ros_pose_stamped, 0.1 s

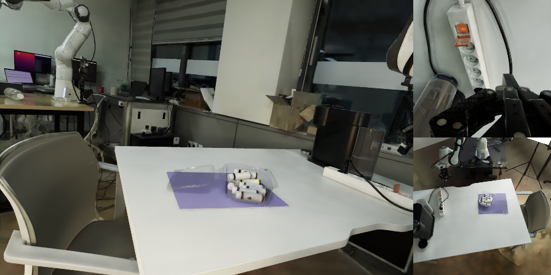R 499 -396 201, 41 -14 -90, -2 99 -16, 0. Camera -5 384 302, 94 -29 -20, -26 -96 13
pose: {position: {x: 0.4992, y: -0.3962, z: 0.2015}, orientation: {x: -0.026, y: 0.975, z: -0.079, w: 0.206}}
gripper: {position: 0.0002}

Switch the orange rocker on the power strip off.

pose: {position: {x: 0.5117, y: -0.4307, z: 0.1795}, orientation: {x: -0.041, y: 0.971, z: -0.079, w: 0.223}}
gripper: {position: 0.0004}
